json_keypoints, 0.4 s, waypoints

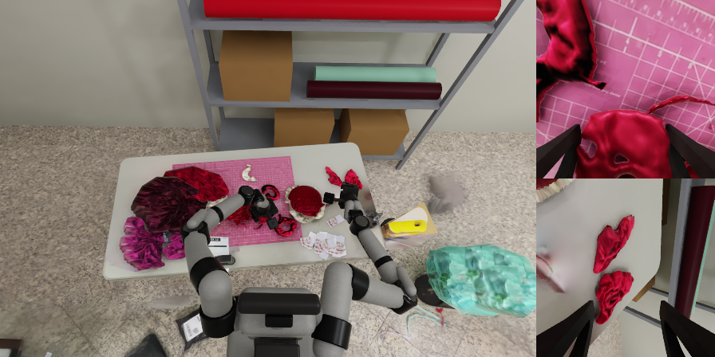R 550 -307 110, 82 4 -58, 58 -3 81, 53. L 440 46 19, -13 -4 -99, -46 89 2, 67. Camera -91 24 1344, 49 1 -87, 2 -100 0
{"right": {"points": [451.8, -312.2, 179.3, 528.4, -306.1, 80.1, 570.8, -308.1, 139.8]}, "left": {"points": [456.0, 50.8, 138.1, 420.1, 84.1, 20.2, 460.1, 6.9, 18.3]}}

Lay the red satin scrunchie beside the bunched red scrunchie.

{"right": {"points": [428.9, -285.5, 185.0, 511.4, -264.9, 92.4, 549.1, -262.5, 156.3]}, "left": {"points": [455.2, 50.1, 146.6, 422.3, 78.7, 28.9, 456.4, 13.0, 26.7]}}
